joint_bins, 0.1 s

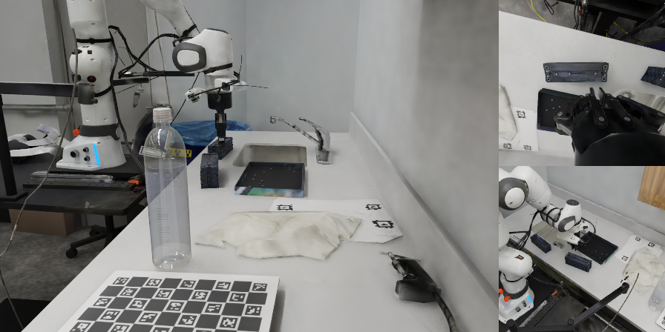R joints 14 -2 -21 -153 0 153 -17, 416 -48 103, 0 1 -100, -18 98 1, 17. Camera 635 -1264 387, -10 95 -28, 99 11 -1

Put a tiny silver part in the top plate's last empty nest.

128 133 129 132 131 128 127 51
